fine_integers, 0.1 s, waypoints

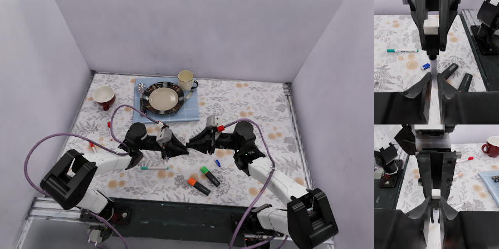R 226 -14 238, 2 100 -2, 100 -2 -2, 11. L 225 -4 174, -2 -100 -1, -100 2 3, 8. Camera -132 -20 943, 53 2 -85, 7 -100 1
22563,-1432,23820,-12513,-12007,-12039,1058,22500,-391,17396,12143,-12103,11686,828

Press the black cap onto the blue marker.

22190,-1646,20392,-13442,-11562,-10893,0,23085,-609,20302,11165,-12430,12838,0
